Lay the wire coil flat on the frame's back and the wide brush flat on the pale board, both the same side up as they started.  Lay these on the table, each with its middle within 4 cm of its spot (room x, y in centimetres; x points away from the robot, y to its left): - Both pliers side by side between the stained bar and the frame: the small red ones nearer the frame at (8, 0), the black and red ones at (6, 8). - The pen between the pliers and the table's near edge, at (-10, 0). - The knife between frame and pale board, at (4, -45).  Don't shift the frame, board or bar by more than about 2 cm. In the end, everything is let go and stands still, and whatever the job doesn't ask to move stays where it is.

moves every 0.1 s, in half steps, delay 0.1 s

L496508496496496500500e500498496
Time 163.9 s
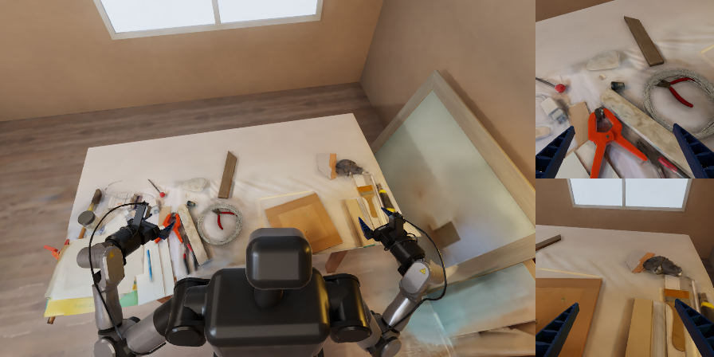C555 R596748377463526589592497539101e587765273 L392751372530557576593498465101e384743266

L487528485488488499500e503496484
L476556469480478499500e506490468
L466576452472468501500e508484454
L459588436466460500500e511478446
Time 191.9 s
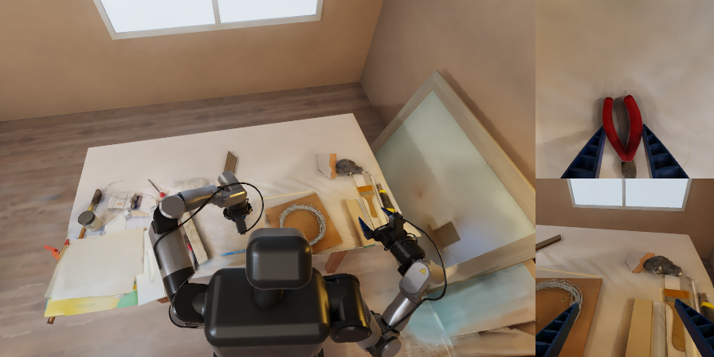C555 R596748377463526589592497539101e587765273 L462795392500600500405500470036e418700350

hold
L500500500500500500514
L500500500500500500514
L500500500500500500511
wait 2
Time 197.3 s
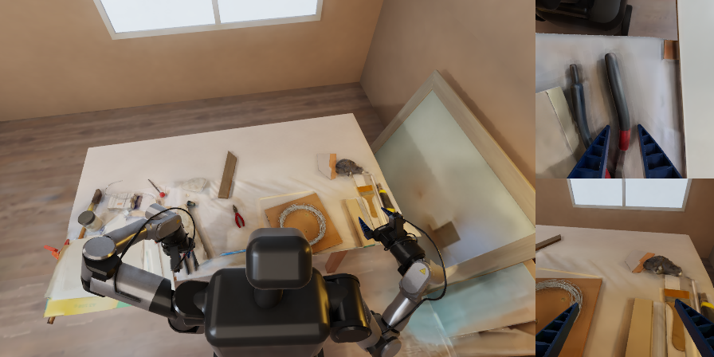C555 R596748377463526589592497539101e587765273 L406795347505598480403500477028e379691310

hold
hold
hold
L498500500500500500473
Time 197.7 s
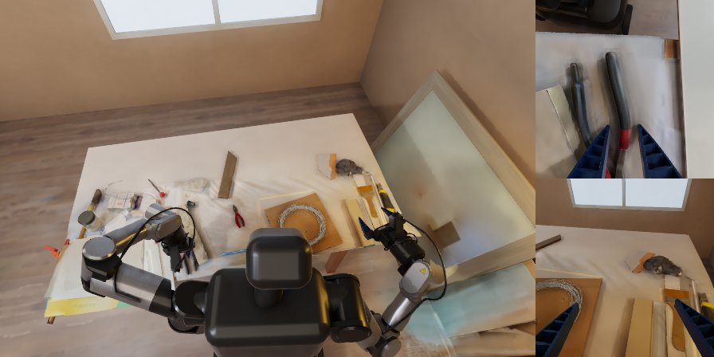C555 R596748377463526589592497539101e587765273 L406795347505598480403500477028e379691310

L498500500500500500473
L500500500500500500487
L500500500500500500490
L500500500500500500490
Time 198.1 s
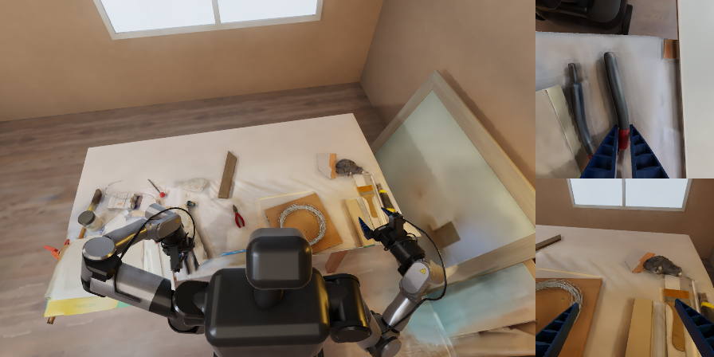C555 R596748377463526589592497539101e587765273 L406795347505598480403500477011e379691309

L500500500500500500490
L500468500
L500434500
L504418506
L504420504
L504454504
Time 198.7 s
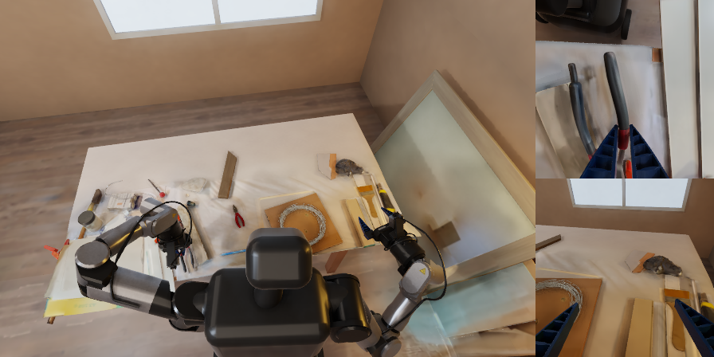C555 R596748377463526589592497539101e587765273 L406781347505598479403500476011e379688305

L502486504
hold
hold
L506502506e503500510
L517506523496500498490e510504533
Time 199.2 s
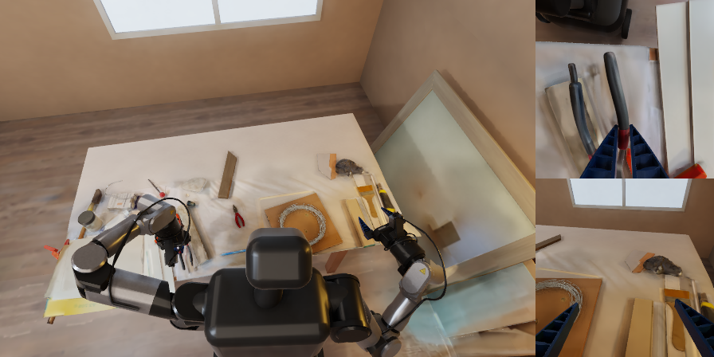C555 R596748377463526589592497539101e587765273 L406779347505598480403500477011e379687307

L532514548494498496490e521508561
L545520566494498494490e534510584
L556526581496498496490e549512597
L565526593e565512603
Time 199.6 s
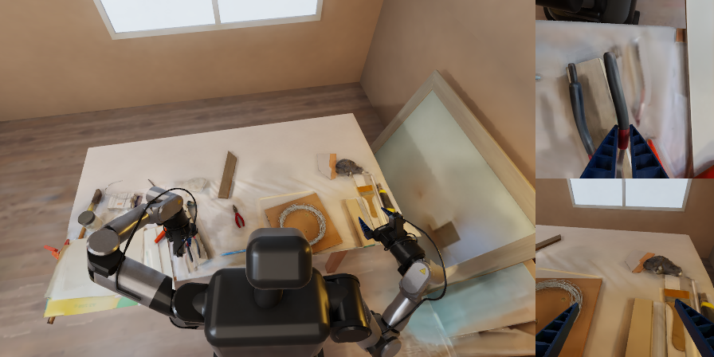C555 R596748377463526589592497539101e587765273 L414783360509597476403503475011e386689320

L571526596e579512602
L573522596502498504490e588510592
L570518588504498506490e588510578
L564514577506500504490e581508560
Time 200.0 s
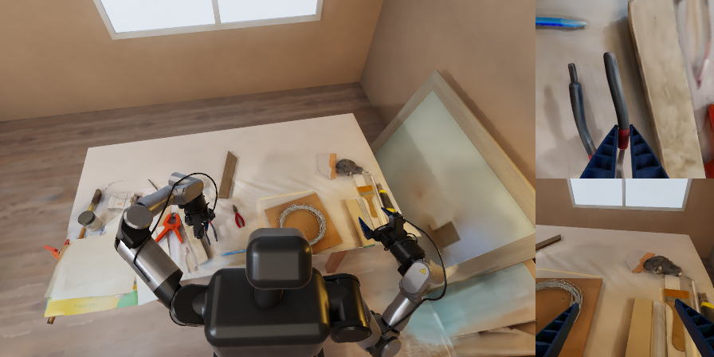C555 R596748377463526589592497539101e587765273 L430788379508597477404501473011e401691338

L549510561506502504490e566506543
L528504537504502504490e541502524
L511500515e516500509
hold
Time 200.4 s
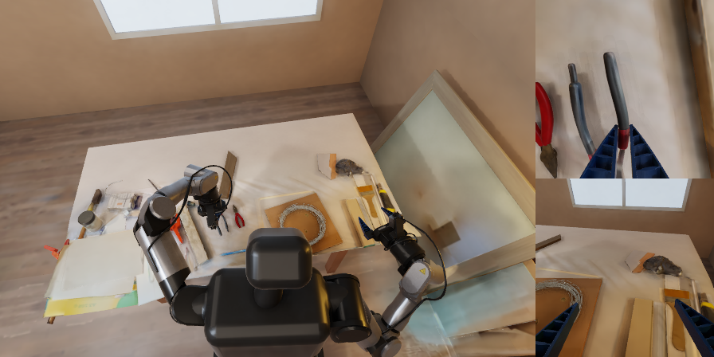C555 R596748377463526589592497539101e587765273 L436789387505598480403500474011e411692345

hold
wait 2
L502510502
L502518502502502500490
L500522498
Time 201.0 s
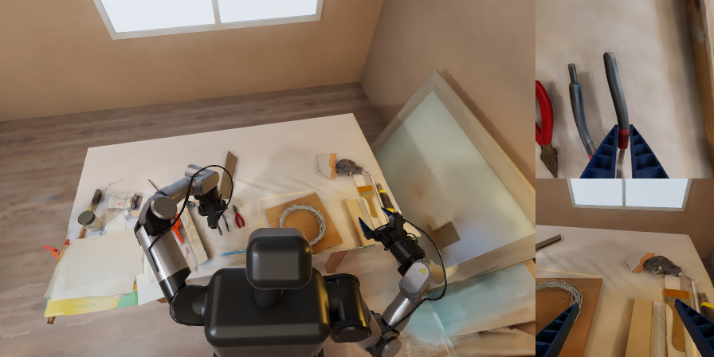C555 R596748377463526589592497539101e587765273 L437790388505598480403500474011e411693345

L500518496e488528499
L500514498498502500490e486532499
L502512498
L500512500
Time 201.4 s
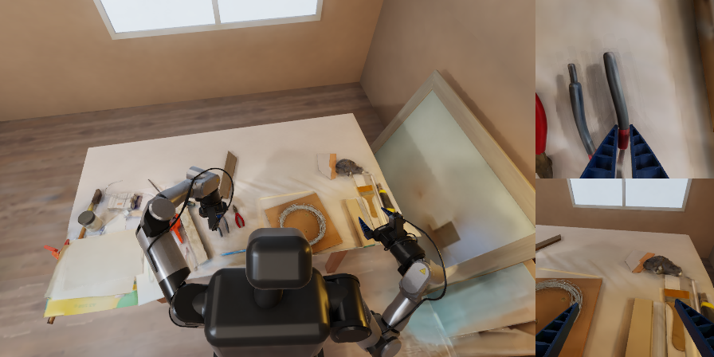C555 R596748377463526589592497539101e587765273 L436793387505598480403500475011e410697346

L502512500
L502510500500502500490
L500508500
L500504500e492514498
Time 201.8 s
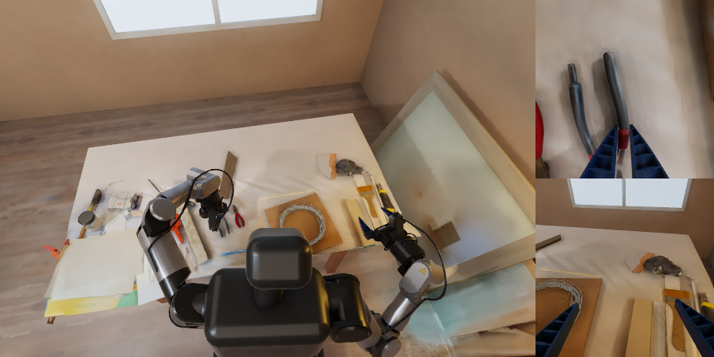C555 R596748377463526589592497539101e587765273 L437795387505598480403500476011e410699346

Le492512498
hold
hold
hold
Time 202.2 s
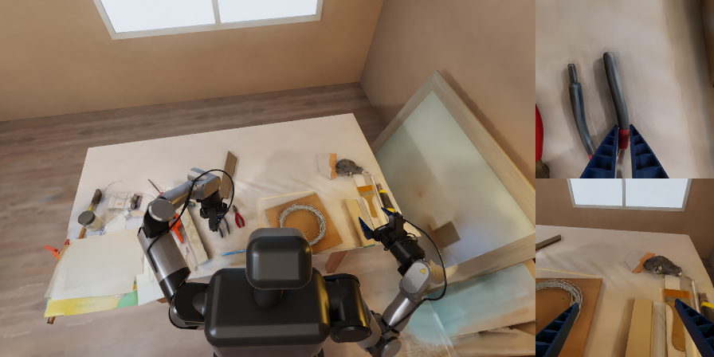C555 R596748377463526589592497539101e587765273 L437795387505598480403500477011e409700346

L498500500500500500516
L498500500500500500516
L498500500500500500512
hold
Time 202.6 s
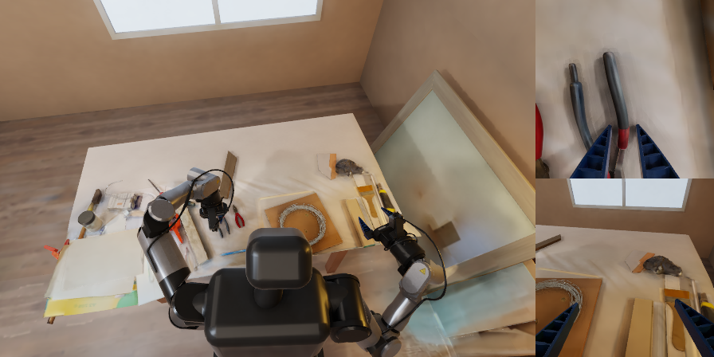C555 R596748377463526589592497539101e587765273 L437795387505598480403500476025e409699345

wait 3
L500454500
L500406500
L506428506
L506478502
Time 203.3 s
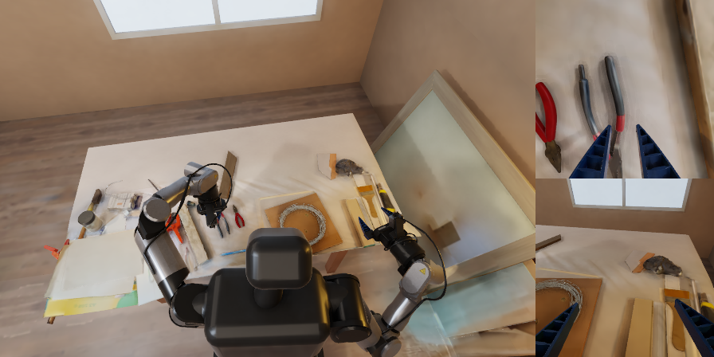C555 R596748377463526589592497539101e587765273 L436783388505598480403500476025e408695344

L502502496
hold
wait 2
R500506508498500502500e504498504
R497522528490500503500e515494519
